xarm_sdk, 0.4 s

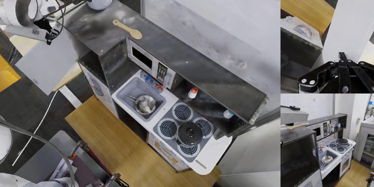R 435 436 341, -2 17 -98, -50 85 16, 0. Camera 272 -244 952, 34 29 -89, 65 -76 0
arm.set_servo_cartesian([435.2, 436.4, 341.5, 170.8, 4.0, -150.1])
arm.set_gripper_position(0)

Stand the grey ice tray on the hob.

arm.set_servo_cartesian([435.0, 409.8, 336.6, 170.8, 4.1, -150.0])
arm.set_gripper_position(3)
